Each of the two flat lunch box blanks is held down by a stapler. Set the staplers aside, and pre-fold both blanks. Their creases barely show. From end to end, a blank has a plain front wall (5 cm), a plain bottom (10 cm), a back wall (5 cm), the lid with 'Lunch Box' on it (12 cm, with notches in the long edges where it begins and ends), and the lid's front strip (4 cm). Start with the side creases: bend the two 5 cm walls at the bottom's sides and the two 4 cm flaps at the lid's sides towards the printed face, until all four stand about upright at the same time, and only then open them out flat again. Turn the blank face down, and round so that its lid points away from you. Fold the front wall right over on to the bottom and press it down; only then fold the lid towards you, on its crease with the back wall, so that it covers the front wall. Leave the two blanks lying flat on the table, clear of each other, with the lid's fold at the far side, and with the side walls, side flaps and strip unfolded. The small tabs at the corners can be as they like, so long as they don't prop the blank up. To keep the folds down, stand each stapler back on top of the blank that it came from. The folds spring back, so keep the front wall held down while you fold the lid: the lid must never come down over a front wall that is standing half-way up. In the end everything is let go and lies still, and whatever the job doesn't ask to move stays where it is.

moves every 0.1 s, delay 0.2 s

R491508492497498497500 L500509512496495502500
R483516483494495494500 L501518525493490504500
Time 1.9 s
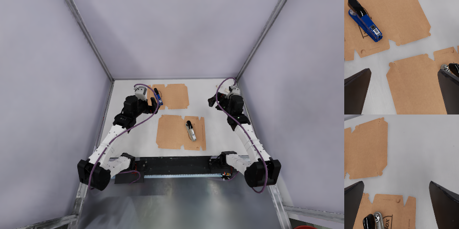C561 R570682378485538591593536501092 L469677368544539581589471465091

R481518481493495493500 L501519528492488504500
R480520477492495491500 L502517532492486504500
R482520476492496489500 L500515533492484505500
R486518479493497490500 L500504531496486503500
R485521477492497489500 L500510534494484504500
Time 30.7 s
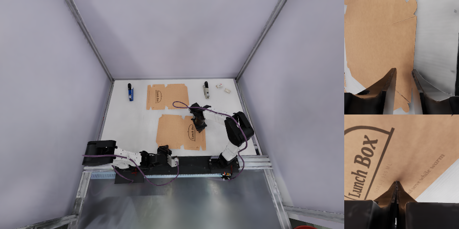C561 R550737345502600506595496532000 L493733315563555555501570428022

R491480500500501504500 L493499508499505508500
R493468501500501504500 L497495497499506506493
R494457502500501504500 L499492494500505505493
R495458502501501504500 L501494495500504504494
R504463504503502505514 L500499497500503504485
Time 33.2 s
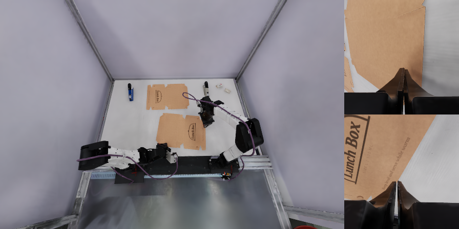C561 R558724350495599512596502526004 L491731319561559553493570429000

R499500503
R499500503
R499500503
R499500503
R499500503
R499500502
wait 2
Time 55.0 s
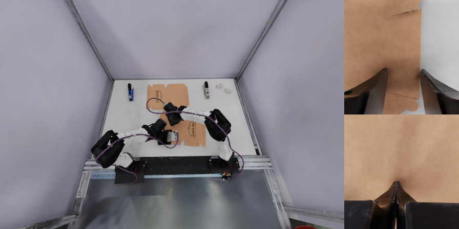C561 R498736360475592530589510544000 L493735327560580500491507401044

R500508499497499499500 L497488512504500502500
R500509499497499499500 L498486513504500502500
R500509499497499499500 L499484513504500501500
R500509499497499499500 L501482512504500500500
R501509499497499499500 L501481513505499499500
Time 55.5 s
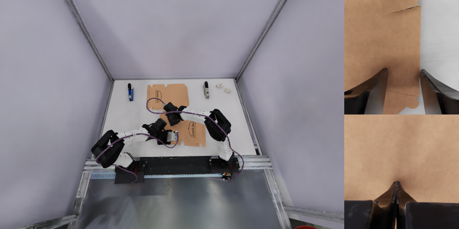C561 R498736360475592530589510544000 L492735327558581499489507401044

R500509499497499499500 L501482512505499499500
R500509499497499499500 L501483512505499499500
R501509499497499499500 L502484512505499498500
R501509499497499499500 L503484512505500498500
R501509499497499499500 L503484512505500498500
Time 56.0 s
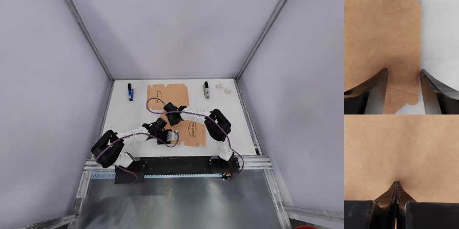C561 R498736360475592530589510544000 L491734327557582499489506401044

R500509499497499499500 L503484512505500498500
R501509499497499499500 L503485512505500497500
R501509499497499498500 L503488511505500497500
R501509499496498498500 L504492510505500498500
R501509499496499498500 L505495508504500498500
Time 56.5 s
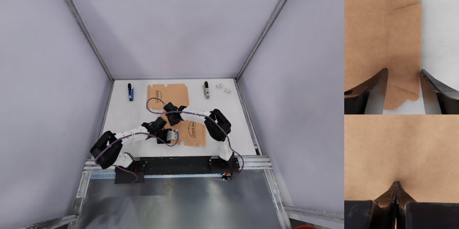C561 R498736360475592530589510544000 L491731327556583499490506401044

R501509499496499498500 L505497507504500498500
R501509499496499499500 L505498507503500498500
R501509499497499499500 L505498507503500498500
R501509499497499499500 L505498506503500498500
R501509499497499499500 L505498506503500498500
R501509499497499499500 L505498506503500498500
R501509498497498499500 L505498505502500498500
R501509498497498498500 L504498505
R501509498496498498500 L504498505
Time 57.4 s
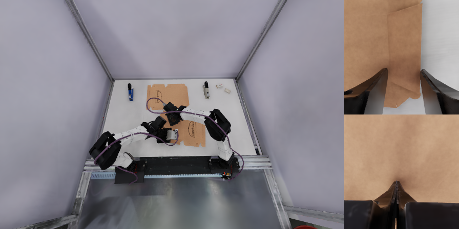C561 R498736360475592530589510544000 L491730328557582500489508401045

R501509498496499499500 L504498504
R501509498496499499500 L504498504
R501509498496499498500 L502500502
R502509497496498498500 L494508487494500503500
R502509497496498498500 L488515478490500506500
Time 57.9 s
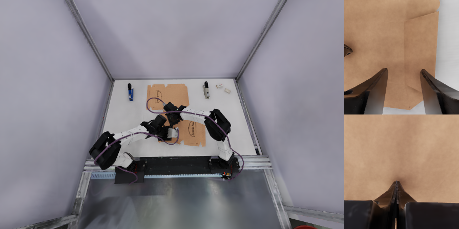C561 R498736360475592530589510544000 L494727334561579508491518402045

R501509497497498498500 L487515478490500506500
R501509497496499498500 L487515478490500506500
R501509498496499498500 L487514480490500506500
R501509497496499498500 L491510484492500504500
R502509497496498498500 L495506490495500502500
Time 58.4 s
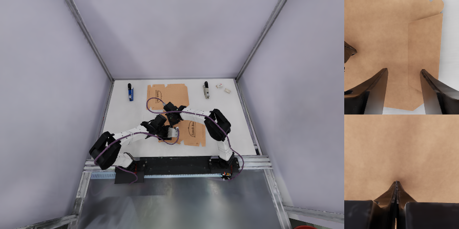C561 R498736360475592530589510544000 L494727334561579509491518402045

R502509498497498498500 L498503493497501501500
R502509498497498498500 L500501496
R501509497496499499500 L502499499
R501509498496499499500 L503499500
R501509497496499499500 L503498501
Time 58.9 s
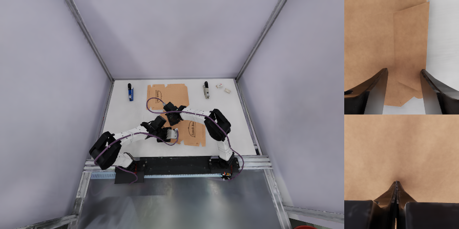C561 R498736360475592530589510544000 L491730330557582503491511401045

R502509498497498498500 L502498502
R502509498497498498500 L502498502
R501509497497498498500 L502492496506501498500
R502509497496499498500 L502487491511502498500
R501509498496499499500 L500486485519501497491
R501509497496499499500 L498486486526499497491
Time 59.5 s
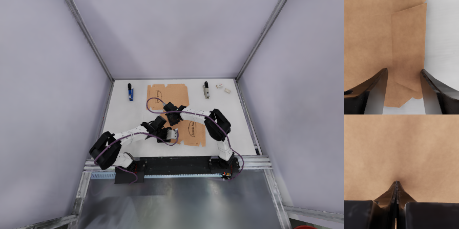C561 R498736360475592530589510544000 L491730329558582502489510401045

R501509497497498498500 L497490491529496496488
R502509497497498498500 L497492497528494496494
R502509498497498498500 L498492506524492496500
R501509498496499498500 L499494512523491496500
R501509497496499499500 L500495515523491495500
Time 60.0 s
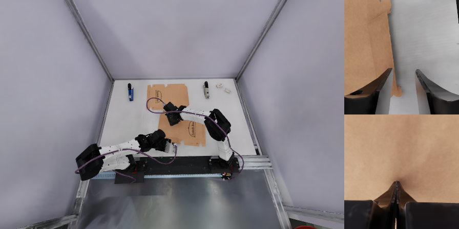C561 R498736360475592530589510544000 L491728317561578516481533408031

R501508497497499499500 L500498514524492495494
R502509498497498498500 L501497514524492494494
R502509497497498498500 L503491516520492493500
R502509497497498498500 L505488517520492491500
R501509497496499499500 L505489516521492491500
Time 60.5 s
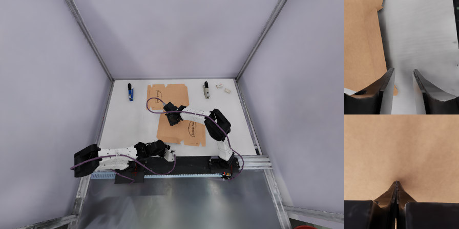C561 R498736360475592530589510544000 L489732315560573531481552417025

R502509497496499498500 L504490513518494492500
R501509498497499499500 L503489513513494494500
R501509497497498498500 L503484516510493493500
R502509498497498498500 L501487514507494495500
R502509498497498498500 L501489512507494496500
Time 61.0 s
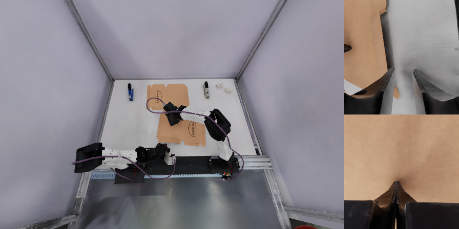C561 R498736360475592530589510544000 L490733315563566542484563424025

R501509497496499499500 L500490511506495496500
R502509497496499499500 L500492509505496497500
R501509497496499499500 L499495506503497498500
R502509498497498498500 L500496504
R502509497497498498500 L500498502
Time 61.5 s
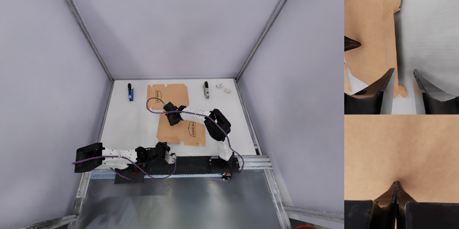C561 R498736360475592530589510544000 L491731318563561547489568427025

R501508497497498499500
R502509498496499499500
R501509497496499499500
R501509498497499498500
R502509497497498498500
R502509498497498498500
R502509498497498498500
R501509497496499499500
R501499497496499499500 L501501502
R501489497497499499500 L501501506500499500500
R502479498497498498500 L502500509500498500509
R501469499497499499500 L504500509500498500509
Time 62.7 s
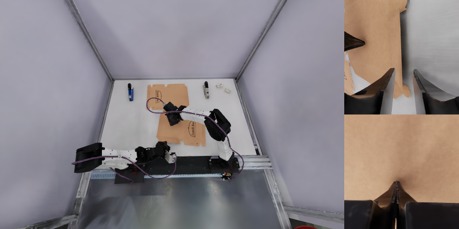C561 R498736360475592529589510544000 L490730319563560549491569428025

R501460503 L506501511500500500507
R500452507502499502500 L508501514
R514456510503501504514 L510499516
R527458514504503505506 L511498515500502497500
R530461516505504506505 L512498511500503497500
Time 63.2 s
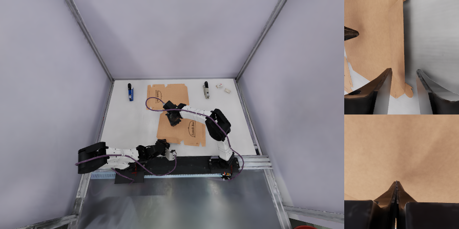C561 R501732356480595522589508544000 L489732324559562551492568428033

R539467517506505505500 L511497507500503498483
R540474516505504504500 L510497504501503498483
R543478514505503504505 L509495504501503498487
R528477515506501505505 L509493504502502498500
R527475517507501506505 L508494504501501498484
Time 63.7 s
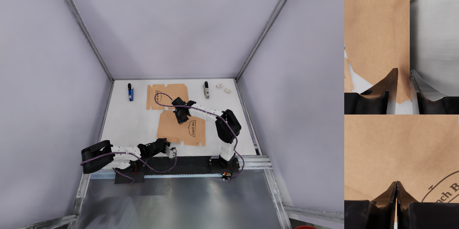C561 R515727358481596523592509537002 L490733327560561551492569428017

R529475519508502507500 L508495502501501498484
R537477518508503506500 L508495502501501498491
R528477518508502506500 L504502498
R528476520509502506500 L501505497497501501500
R529477520509501506500 L501505497497501501500
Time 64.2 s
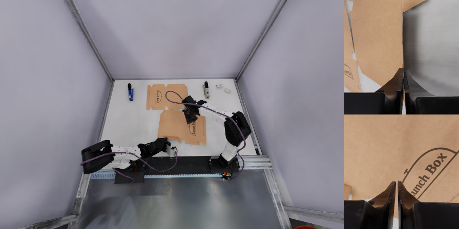C561 R530725359482596523594510532005 L492730329563557554494572431002

R537479518508501505500 L501505496497501501500
R529479518508501505500 L500505496497501501499
R530479519509501504505 L510504493493498501499
R532480517508501504505 L519503490490495501499
R538480515508501504500 L528502489487491501499
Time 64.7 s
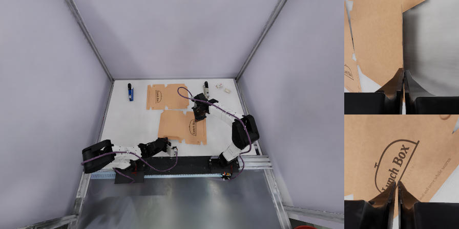C561 R544723362482595526596512525006 L492730329562557553494572431002

R532480516508501503500 L521500491490492500499
R533480515508501503500 L515503491490490501499
R534481514507500503500 L513503491490488501499
R541482512506501503500 L521502489488487502499
R535482511506501502500 L516503490490489501499
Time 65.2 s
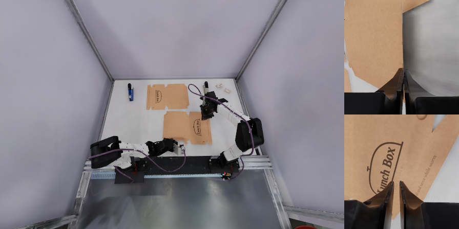C561 R556721364481594528597513521010 L503729327560563550498563423002

R534482510507500501505 L514503493490488501499
R534482509506499502505 L514503495491487501499
R541482510506500502500 L522503495489486501499
R536483510506500501500 L516503495492489501499
R535481511507500501500 L515504496492489501499
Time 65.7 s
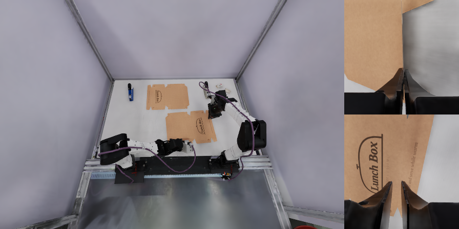C561 R570720366481593530598515516014 L513729325554568549509553416002

R534480513507499501500 L516504497492488500499
R542478515508500502500 L524504497491487500499
R536478517508500501500 L517504497493490500499
R536479518508500501505 L516504496493489500499
R536482517506499500505 L517504496492489501499
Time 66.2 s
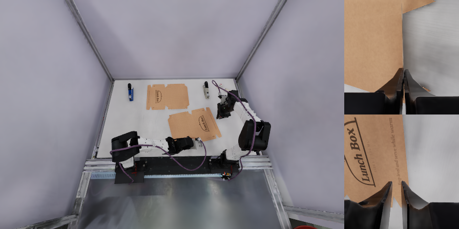C561 R586719366482593531598516509015 L523728325549572549521544413002

R543482517506500501500 L525504497491487500499
R537482516506501500500 L519504497493490501499
R538482515507500500500 L515505497493490500499
R538482515506500500500 L515504498493489500499
R545481517506500501500 L521504500493488499499
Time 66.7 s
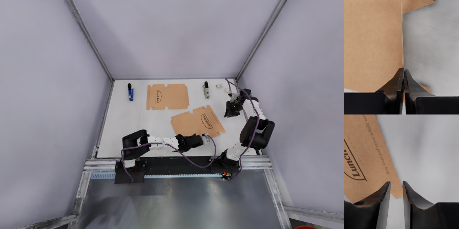C561 R599718369482593533598517504019 L533728326545575548533536413002

R539482515506501500500 L516505500494490500499
R524483512506499499500 L519505502493487498499
R508484508506497499500 L524504505491484497499
R502484510506496499500 L533504508490481496499
R503484511506496499500 L536504510489479495499
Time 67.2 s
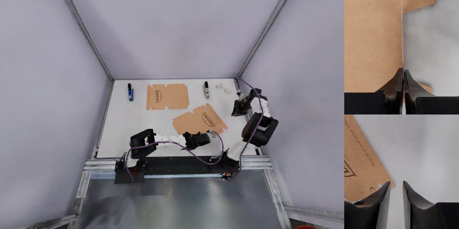C561 R612717370483592534598518499019 L542728326542578547546526415002

R503484511506497499500 L531504511489478495499
R503485510506497499500 L527505513490477495499
R502490507504498499500 L513505511493482497499
R501495502 L510505511495483498499
R501497501 L508505510496484499499
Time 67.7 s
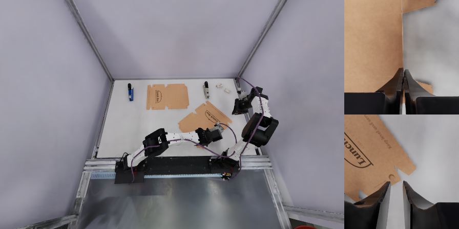C561 R612714372482591537598518503019 L559727329539580545566510425002

R501497500 L511505513497484499499
R501498500 L505505512498487500499
R501498500 L501505511499489501499
R501498500 L500505511499490501499
R501498500 L501505512500490501499
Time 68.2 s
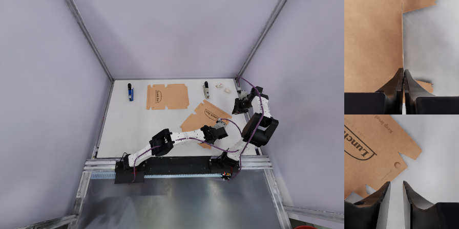C561 R612714373482591538598518504019 L566727330537581545577500436002

R501498500 L501505512500491501499
R501498500 L500505512501491502499
R501498500 L500505512501492502499
L500505512501492502499
L497505511502494502499
